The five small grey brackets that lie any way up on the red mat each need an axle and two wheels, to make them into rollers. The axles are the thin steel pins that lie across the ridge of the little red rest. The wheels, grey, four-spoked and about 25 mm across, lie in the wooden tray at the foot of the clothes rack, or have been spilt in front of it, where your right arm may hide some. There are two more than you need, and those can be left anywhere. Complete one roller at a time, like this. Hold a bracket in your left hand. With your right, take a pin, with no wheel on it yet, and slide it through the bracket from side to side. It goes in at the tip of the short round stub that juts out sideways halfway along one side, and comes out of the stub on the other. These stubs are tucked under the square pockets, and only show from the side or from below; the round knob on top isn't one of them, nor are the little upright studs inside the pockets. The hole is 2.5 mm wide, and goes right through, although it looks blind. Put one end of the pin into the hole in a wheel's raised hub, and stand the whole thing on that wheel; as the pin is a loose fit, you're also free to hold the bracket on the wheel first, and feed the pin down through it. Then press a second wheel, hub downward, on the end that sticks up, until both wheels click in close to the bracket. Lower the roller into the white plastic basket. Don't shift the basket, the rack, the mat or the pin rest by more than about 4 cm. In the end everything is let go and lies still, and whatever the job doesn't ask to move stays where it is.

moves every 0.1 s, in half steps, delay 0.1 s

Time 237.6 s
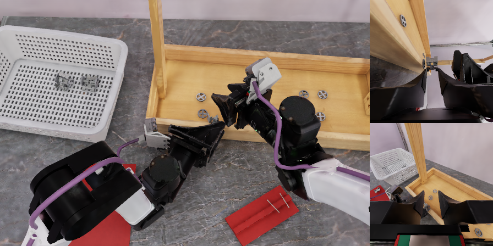C561 R512663361441512580581502559039 L513688353548504588501400504031

R485580542434532475500
R489598534429534473500
R492612521429532473500
R495614512434532474500
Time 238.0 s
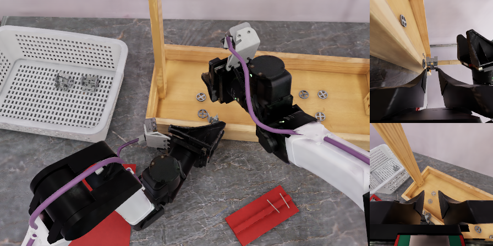C561 R507664373454533583588507546039 L513688353548504588501400505031

R497618505436532475500
R498618501438534474500
R498614501438534474500
R499608498441534476500
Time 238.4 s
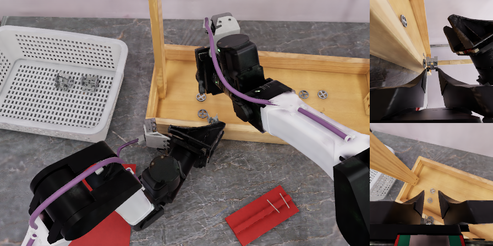C561 R504676380469556577594509532039 L513688353548505588501400505031

R502600493443532475500
R506594484447530476500
R507584475451526477500
R509576466461520480500
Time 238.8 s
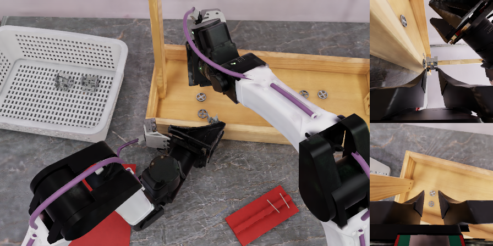C561 R502686387483572568598507517039 L513688353548504588501400505031

R512566461468514482500
R512556461475510485500
R505546467480508487500
R501540475483506490500
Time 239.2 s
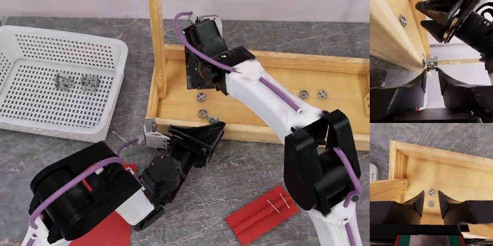C561 R503693387490579560599504510039 L513688353548504588501400504031

R500540477485506490500
R500542477485506490500
R501538475486506489500
R501532475486504489500
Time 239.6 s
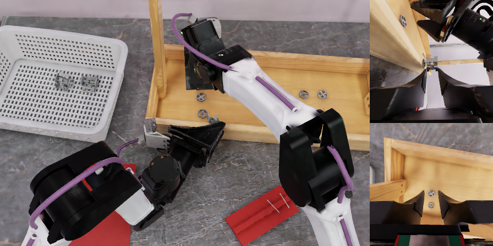C561 R503696387492581558600504508039 L513688353548504588501400504031

R500524473489504491500
R499520475491502492500
R501520475491502492500
R501522475491502492500
